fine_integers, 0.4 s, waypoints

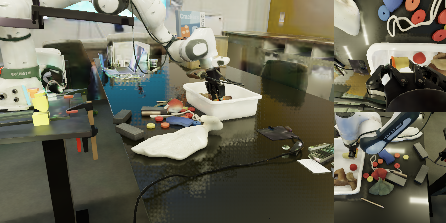R 809 -30 74, 22 -11 -97, -3 99 -12, 59. Camera 195 -1127 463, 30 90 -33, 95 -31 0
80924,-2954,7355,-681,29144,-1749,5868

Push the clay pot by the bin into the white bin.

82081,-2952,3926,-632,28967,-2029,1943
